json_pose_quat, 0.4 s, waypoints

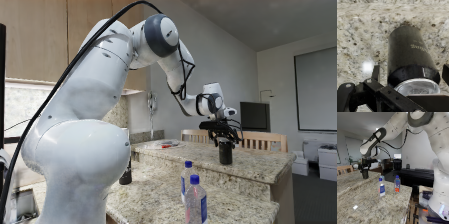R 728 47 202, 32 -1 -95, 0 100 -1, 88. Camera -91 -343 384, 72 70 2, 70 -72 -4
{"arm": {"position": [0.728, 0.047, 0.202], "rotation": [0.164, -0.001, 0.986, -0.007], "gripper": 0.088}}

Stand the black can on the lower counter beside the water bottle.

{"arm": {"position": [0.731, 0.047, 0.204], "rotation": [0.174, 0.000, 0.985, 0.002], "gripper": 0.080}}
